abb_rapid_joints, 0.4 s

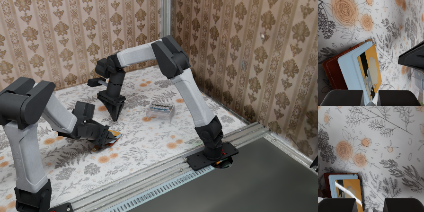R joints 29 125 101 -57 -20 -4, 332 -60 46, -5 37 -93, 55 -77 -33, 8. L joints -45 97 36 21 5 -76, 238 -16 26, 47 -60 -65, 25 -61 75, 0. Camera -630 252 762, 74 -39 -55, -47 -88 0
T_ROB_R: MoveAbsJ [28.8,125.0,100.7,-57.2,-20.0,-3.6], vmax, fine, tool0;
T_ROB_R: g_MoveTo 7.8;
T_ROB_L: MoveAbsJ [-45.4,96.8,35.5,20.9,4.9,-75.8], vmax, fine, tool0;
T_ROB_L: g_MoveTo 0.0;

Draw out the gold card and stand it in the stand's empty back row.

T_ROB_R: MoveAbsJ [22.7,134.2,105.0,-62.5,-42.4,-12.6], vmax, fine, tool0;
T_ROB_R: g_MoveTo 8.4;
T_ROB_L: MoveAbsJ [-45.2,98.5,34.3,23.6,5.4,-75.8], vmax, fine, tool0;
